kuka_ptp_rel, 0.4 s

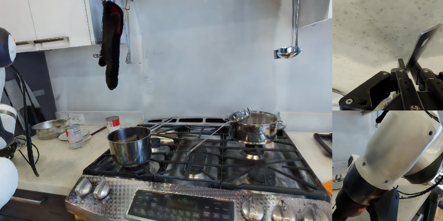R joints 42 18 24 -124 -89 166 94, 608 -234 27, 48 -38 -79, 63 77 2, 15. Camera -563 1 428, 61 -75 -26, -79 -61 -8

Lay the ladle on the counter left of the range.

PTP_REL {A1 -0.03, A2 -0.03, A3 0.01, A4 -0.03, A5 -0.04, A6 -0.08, A7 0.33}
GRIP(0.5)
